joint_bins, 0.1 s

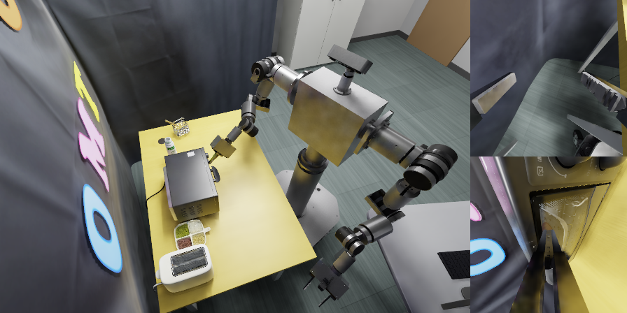R joints 97 -73 43 100 -32 -57 -15, 463 -369 174, 84 -1 -55, -53 22 -82, 0. L joints -79 -90 105 -98 23 42 -24, 501 445 71, 74 3 -67, 2 -100 -3, 78. Torso joints 12. Base. Camera 877 365 1283, -39 -48 -79, -78 63 0

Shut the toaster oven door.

128 128 128 128 127 128 128 1 128 128 128 128 128 128 128 254 128 128 128 128
